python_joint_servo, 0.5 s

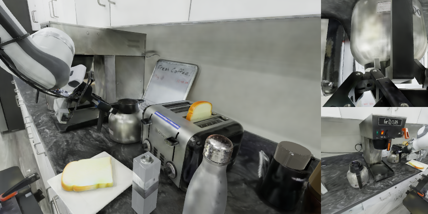R joints 16 -16 -9 -159 -132 156 144, 473 48 138, 78 -18 -60, 22 97 1, 52. Camera 123 -470 387, 74 57 -35, 63 -77 9
arm.servo_j([0.274, -0.281, -0.153, -2.768, -2.305, 2.729, 2.510])
arm.gripper.move(0.052)

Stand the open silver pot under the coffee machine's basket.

arm.gripper.move(0.009)
